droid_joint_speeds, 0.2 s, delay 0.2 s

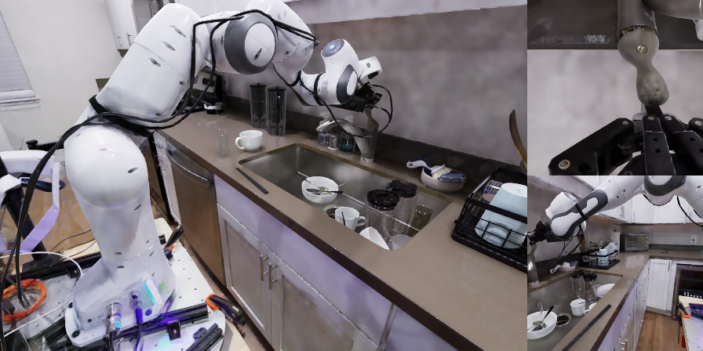R joints 0 42 3 -79 -14 174 13, 910 48 240, 79 3 -61, -3 100 1, 0. Camera -20 -506 458, 53 72 -46, 80 -60 -2

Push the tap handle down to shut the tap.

[-0.01, 0.00, 0.01, 0.01, -0.01, 0.00, 0.01, 1.00]
